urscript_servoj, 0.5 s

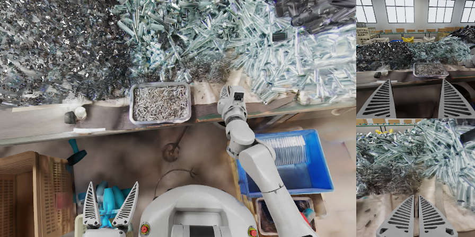R joints -26 -6 -27 -76 34 -35 -34, 749 -106 0, 81 -4 -58, -5 -100 0, 9. L joints 127 -4 -9 -164 -5 18 -5, 340 274 185, 93 4 -36, 4 -100 -1, 119. Camera 360 75 796, 30 3 -95, 3 -100 -2
servoj([-0.4625, -0.1018, -0.4627, -1.3194, 0.5957, -0.6170, -0.5882]) # right
rq_move(237) # right
servoj([2.2206, -0.0728, -0.1488, -2.8574, -0.0856, 0.3066, -0.0868]) # left
rq_move(2) # left

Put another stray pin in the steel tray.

servoj([-0.4665, -0.1019, -0.4643, -1.3036, 0.5901, -0.5980, -0.5793]) # right
rq_move(234) # right
